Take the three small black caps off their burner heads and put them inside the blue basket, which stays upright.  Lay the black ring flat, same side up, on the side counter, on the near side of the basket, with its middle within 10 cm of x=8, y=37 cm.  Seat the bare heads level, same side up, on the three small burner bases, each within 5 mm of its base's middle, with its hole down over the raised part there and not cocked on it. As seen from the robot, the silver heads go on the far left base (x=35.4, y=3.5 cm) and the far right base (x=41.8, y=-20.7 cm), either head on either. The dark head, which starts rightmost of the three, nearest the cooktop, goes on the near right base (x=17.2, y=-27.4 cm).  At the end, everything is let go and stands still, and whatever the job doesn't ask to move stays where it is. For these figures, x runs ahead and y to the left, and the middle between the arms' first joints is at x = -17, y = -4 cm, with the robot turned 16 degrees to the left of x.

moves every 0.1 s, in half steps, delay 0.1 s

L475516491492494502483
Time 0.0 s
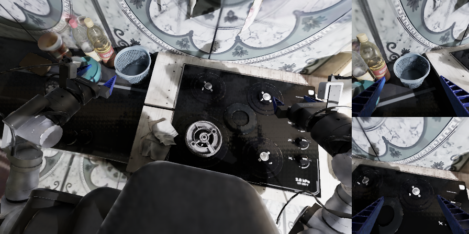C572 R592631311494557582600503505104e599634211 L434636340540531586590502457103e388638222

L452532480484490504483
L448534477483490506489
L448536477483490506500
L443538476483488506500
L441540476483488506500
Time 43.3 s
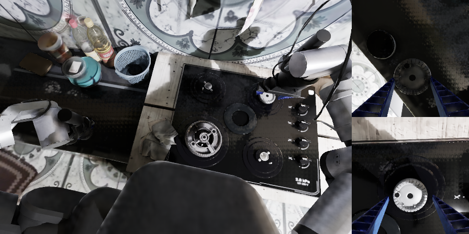C572 R595667328505598519598499480086e594591254 L403682294481596519571501570064e376572249

R500486500 L558458520500514500490
R500484500 L558456522500514498490
R500484502 L557456524502512498490
R500482502 L557456524502512500490
R500480500 L554460521502514500490
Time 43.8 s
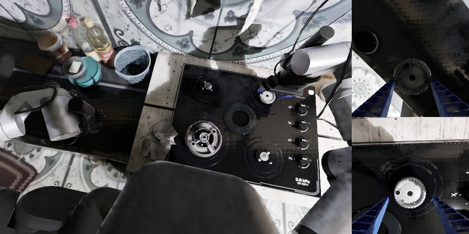C572 R595664328505598519598499479086e594590254 L417672299483596520579501562064e376578254

R500480500 L547464518502512498490
R500486500 L536472513500508498490e507532523
R498474502 L543466519500510500490e514540534
R500460500 L554460521500512500490
R500468502 L539470518502508500490
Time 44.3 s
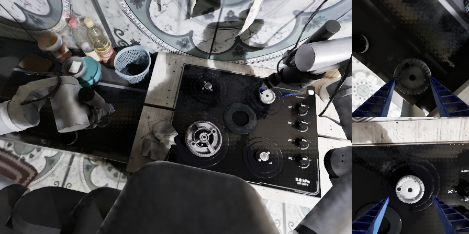C572 R595660327505598519598499479086e594588254 L427664302485597521584501555064e378586260

R500488502 L514490507
hold
hold
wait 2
L528498508500506500490
L557496516500512498490
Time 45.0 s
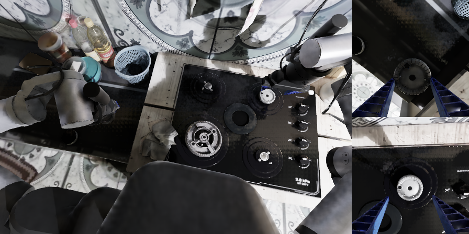C572 R595656328505598520598499479086e594586254 L433660305486596523586501551064e382589266

L570494519502514498490
L568494520500514500490
L570496519500516500490e552498550
L568494522502516500490e551484546
L568494522500514500490
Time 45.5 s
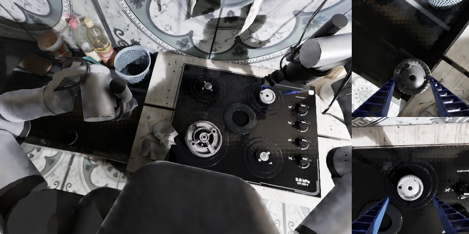C572 R595656328505598520598500479086e594586254 L449660308490597524591500541064e392595277

L570496521500514500490
L568496522500514500490
L568498520500516500490e556480532
L570498519502514500490e556470530
L568498520502514502490
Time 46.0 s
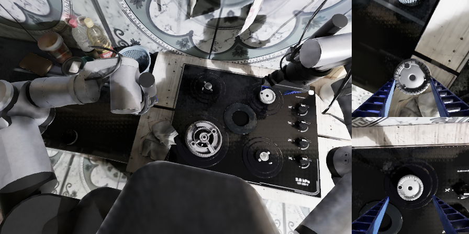C572 R595656328505598520598500479086e594586254 L467659313493597525596499529064e407595287

L570500519500516502490
L570502519500514500490
L569502517500514500490e559480517
L569502517500514500490e560474513
L568498520502514502490
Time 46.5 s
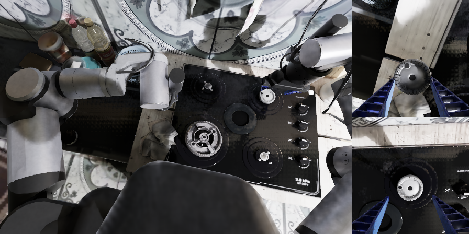C572 R595656328505598520598500479086e594586254 L487659317496597526599500514064e424592293

L569502517502514500490
L571502517502514500490
L569504515500512500490
L561524515500510500490e555500500
L548544514500510500490e545510498
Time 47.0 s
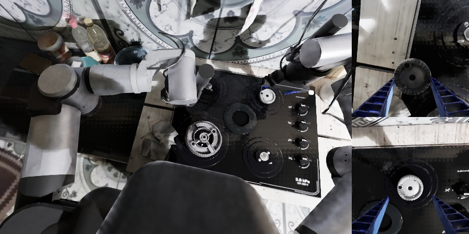C572 R595656328505598520598500479086e594586254 L503660321499596526600500503064e439592294

L537548510500508500490
L520542506
L502540502
L498524500500500502523
L500510500500500500523
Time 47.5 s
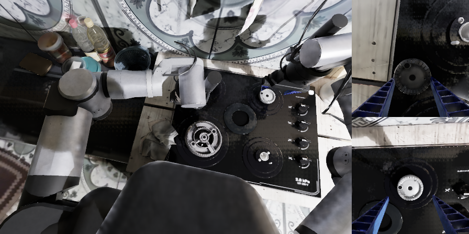C572 R595656328505598520598500479086e594586254 L511670323501596527600499497064e446595294

L500502500500500500517
hold
hold
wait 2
R485500499 L498476498
R471500498 L496450499
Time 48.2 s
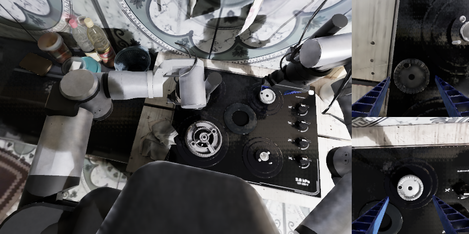C572 R595656328504598520598500479086e594586254 L511670322500596527600500497085e445595294

R458500497 L474446495
R454502496500498500500 L450460489
R458502495 L443472484500498500500
R458502495 L443488482
R458502495498498500500 L436500481
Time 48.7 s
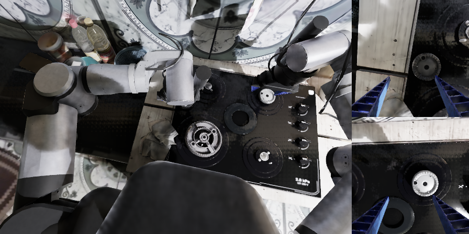C572 R585656327504598520598500479086e594586254 L501661321500596527600500499085e436590294

R456504496 L432508478498498500500
R456502496 L434508478
R454502496500496498500 L434510478
R456502497 L434510478500498498500
R456504496 L434510480
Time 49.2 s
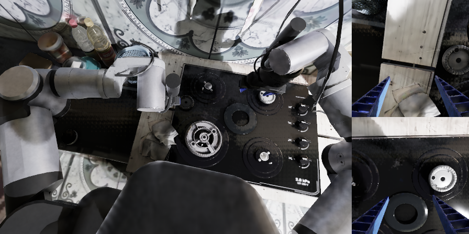C572 R573656326503598519598501481086e592586256 L483662316500596527600500501085e418589291

R456502496 L432510480498498500500
R456502496 L432508480
R456502497498498500500 L432508478
R456502496 L432508478500498498500
R456502496 L434508478
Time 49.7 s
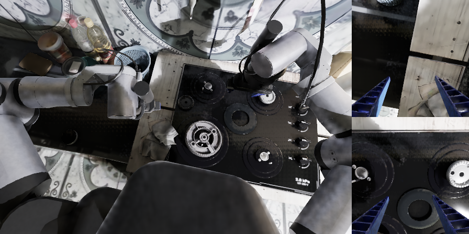C572 R563657325503598519598500482086e589587258 L467664312499597526600500502085e403588285

R458502495500498498500 L434508480
R458504497 L432508480498498500500
R456502497500496500500 L432508478
R456502496 L432510478
R456502496 L432512478500498500500
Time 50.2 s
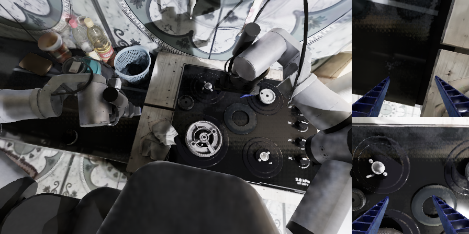C572 R552657324503598518599500484086e585587262 L449667308499597526600500505085e388583273

R456502496 L432512478
R458502497498498498500 L431514476498498500500
R458502497 L432516478498496500500
R458502497 L432518478
R458500495 L431516476500498500500
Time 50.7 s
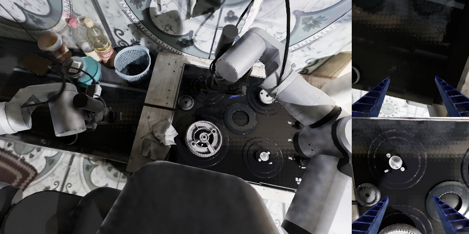C572 R539657323502598517599500485086e578587266 L430670303499597526600500507085e379575257

R456498496 L429516475502496502500
R458498497500498500500 L431516476
R458496497 L433514474500498500500
R458496497 L431512476502496500500
R456496497500498498500 L427512477
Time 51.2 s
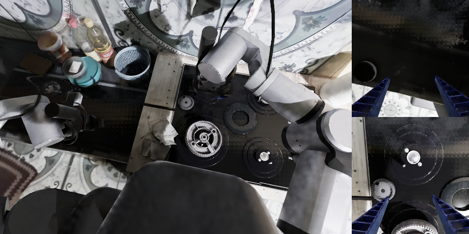C572 R528656322502599517599501486086e571587269 L413673298498596528600499509085e376566243

R458496497 L429512477502496502500
R458496497 L427510477502494502500
R458498497 L429510475502496502500e514464478
R460506497500498500500 L429512477502494502500e515468486
R463512498 L429516477502496502500
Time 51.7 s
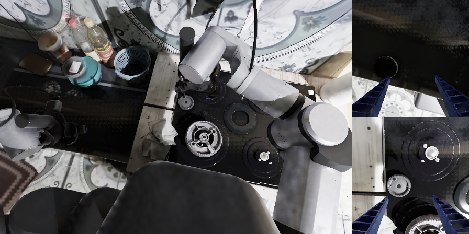C572 R517655321502599517599500487086e563586271 L396676292497595530599499512085e377558235

R467514499e475494506 L436516480
R478508501e480490504 L454512486502496502500
R490514502 L470518494
R494520501 L479524497
R496522501 L482524500
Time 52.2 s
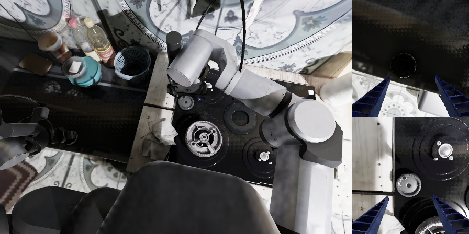C572 R510658321502599517599500488086e558586272 L384680289496595532599500514085e378556234

R498520500 L486520501
R500516500 L488516501
R500514500 L490512500
R500512500 L492510502502498502500
R498512500 L494510501
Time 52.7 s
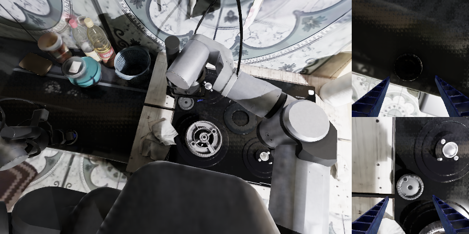C572 R510661322502599517599500488086e557588273 L380685289495595532599500514085e377560236

R500512500 L496510501
R500512500 L494508501
R500510500 L494506501
R500508500 L498504502
R502506500
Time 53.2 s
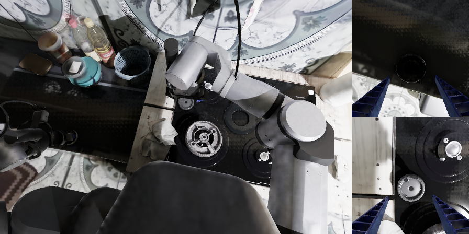C572 R509663322502599517599500488086e557589273 L379687288495594533599500515085e376561236

R502504500
hold
hold
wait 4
R500522502 L495520505
R501544504 L490540512
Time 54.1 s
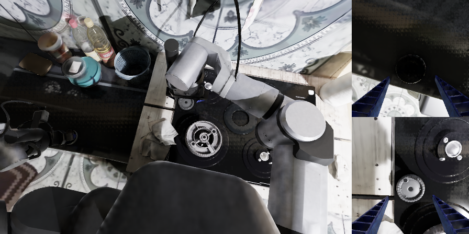C572 R509664322502598517599500487086e557589273 L379688289495594533599500515085e376562237

R502548500 L494540510
R502538500 L495534507
R500520500500498500462 L498518502500500500465
R500508500500498500462 L500506500500500500465
R500500502500500500475 L500500500502500500477
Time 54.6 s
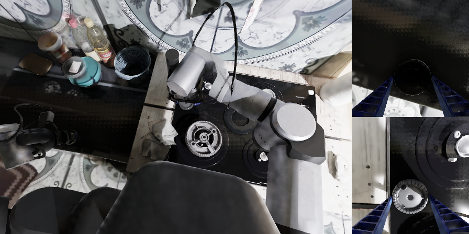C572 R510672322502599517599500488069e557594273 L378696291495594533599500515070e374568242

R500500500500500500485 L500500500500500500484
R500500500500500500485 L500500498500500500484
R500500500500500500485 L500498500500500500484
R500498500 L502476500
R500494500 L505450505
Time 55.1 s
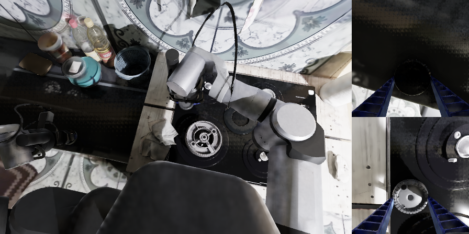C572 R510672322502598517599500488065e557594273 L378695291495594533599500515067e375568241

R500488500 L517442521
R500482500 L528446535502498500490
R498482502 L528460533
R500478502 L528464535502498500490
R502472500 L536460543
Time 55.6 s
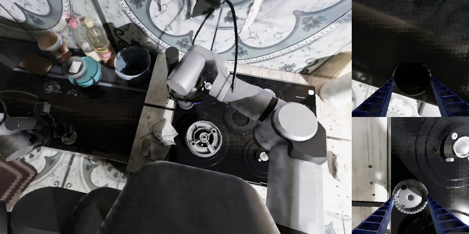C572 R510670322502599517599500488065e557592273 L382683296494594533599500517067e376561238

R504468499 L540454550504498499490
R509468494 L540456549
R512468489 L539460545504498499490
R512472489498502500490 L534464542
R506478492 L527472531502498502490
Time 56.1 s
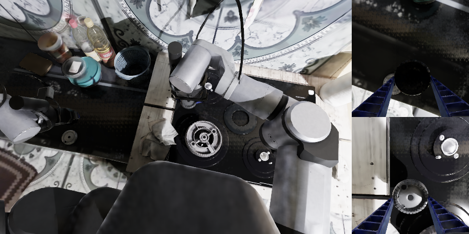C572 R512664320502599516599500487065e560589272 L391673307493594535598500519067e376562239

R519468485 L531466538
R531456473500504500490 L540456549504498499490
R521468483 L527468537
R503486495 L507488515
R498496500
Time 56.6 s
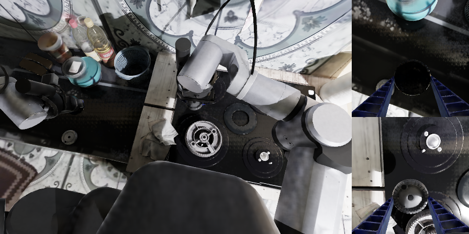C572 R517657316503599515599500485065e566586271 L398665315493593536598500521067e376564242

R498496500
R498496500
R498496500
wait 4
R505500497 L520498524500498502490
R510500492 L539498547500496502490
R512500491 L548496559504496499490
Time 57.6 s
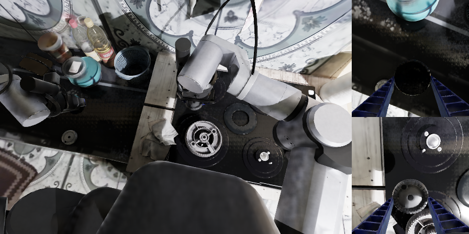C572 R517657316503599516599500485065e566585270 L400666318491593535597501523067e376566245

R511502487500502500490 L543496556504496501490
R515504486 L544496558504496501490
R515504486500502500490 L546494559
R515504486 L544496560504496499490
R515502486500502500490 L546496559504494501490
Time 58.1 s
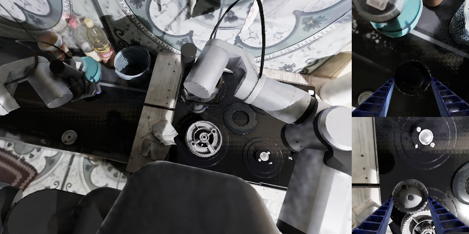C572 R520657313503599516599500484065e571585269 L411666332490592537597500526067e379577259

R515502486 L546496557504494501490
R515502486500502500490 L546496557504494501490
R515504484 L544496560504494501490
R515504484498502500490e518490490 L544496558e539542547
R515504486e518488490 L541496556504496499490e543542544
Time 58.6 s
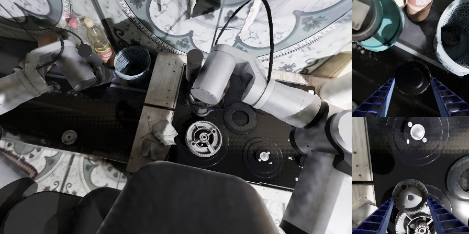C572 R524657309503599516598500482065e575584267 L423665346487591539595501530067e388587273

R518502488500502500490 L543500556504494499490
R515502486 L541500556502494502490
R515504484500502500490 L544498558504494501490
R515504484 L541500556504494501490
R515502486500502500490 L541502554502494502490
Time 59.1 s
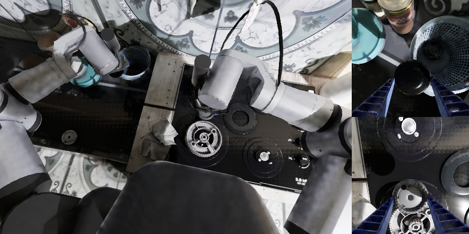C572 R528657306503599516598500480065e580583264 L435666360485590541594500534067e402595284

R515502486 L539506557502494502490
R515502486500502500490 L539512557502494502490
R515504486 L537514553504494501490
R515504486500504502490 L523532548502494502490
R515504484 L512552542
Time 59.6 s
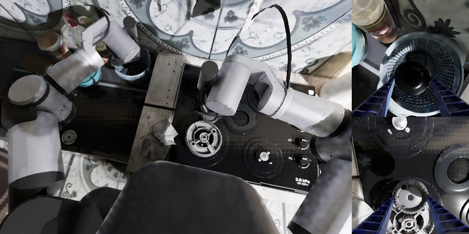C572 R531657302504599516598500479065e584582262 L446669374483589542593500538067e420599291

R513502487 L505556534500494502490
R513502487 L497558525
R515502484500502500490 L490564521
R515504484 L483562514
R513504487498502500490 L486536503500498500514e523520495
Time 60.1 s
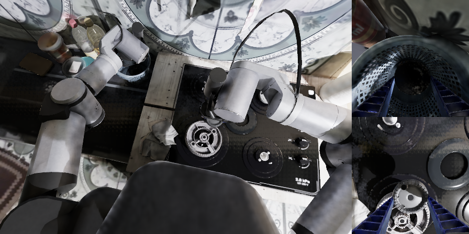C572 R535657299504599516597500477065e588582259 L448682381482589543592500539067e436605293

R513502487 L492510500500498500506e498510498
R515502486500504500490
R515502484
R515504486 L501472494
R515502486 L503446487
